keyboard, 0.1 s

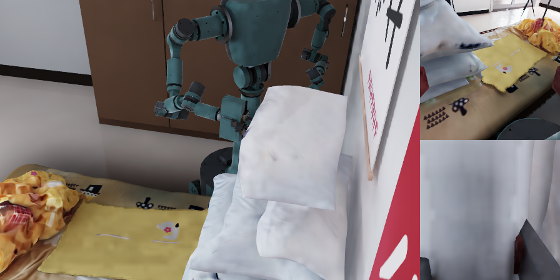R 173 806 1252, 89 4 -45, -5 100 -2, 22. L 341 1110 1824, -74 32 -60, -65 -8 76, 86. Base. Head -25 43. Camera 1610, 0 56 83, 100 0 0

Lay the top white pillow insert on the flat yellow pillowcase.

R> a3 s1 e1 x22
